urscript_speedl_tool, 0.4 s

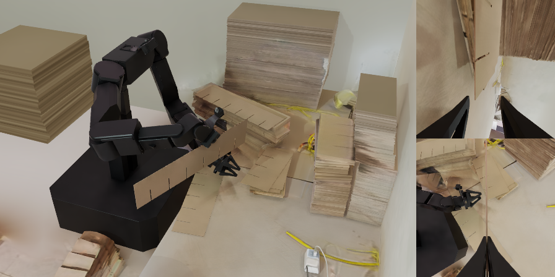R 20 893 1295, 43 73 53, 65 16 -75, 1. L 126 1209 1504, 85 31 -42, 28 -95 -14, 39. Camera 1274, 0 56 83, 100 0 0

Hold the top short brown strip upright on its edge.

speedl(in_tool([-0.001, 0.000, 0.001, 0.00, 0.00, 0.00]), a=5) # right
rq_move(255) # right
speedl(in_tool([0.003, -0.030, 0.104, -0.01, 0.01, 0.00]), a=5) # left
rq_move(153) # left
